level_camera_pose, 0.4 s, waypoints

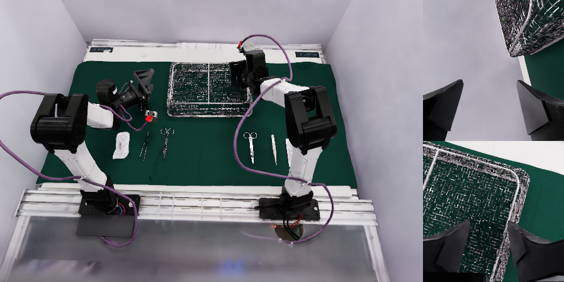R 116 780 680, -24 56 79, 96 0 29, 60. L -230 738 633, 77 16 61, -23 97 3, 86. Camera 869, 0 89 45, 100 0 0
R529695420476556579596500529060 L443684408577516561477597503086

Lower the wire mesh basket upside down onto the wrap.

R530681414474548584596499529060 L424673411566518573477597497086
